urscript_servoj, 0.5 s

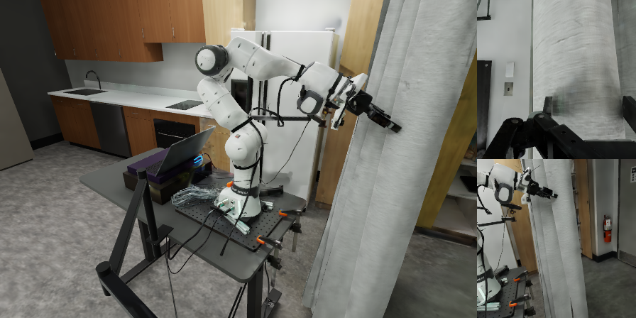R joints 8 -43 15 -161 37 181 -25, 129 -482 487, 19 -86 -47, 97 22 -1, 73. Camera -782 -490 727, 74 51 -43, 57 -82 0
servoj([0.1428, -0.7469, 0.2588, -2.8057, 0.6490, 3.1625, -0.4417])
rq_move(42)

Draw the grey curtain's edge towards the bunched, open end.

servoj([0.0476, -0.7082, 0.4209, -2.7446, 0.6495, 3.1439, -0.3244])
rq_move(142)
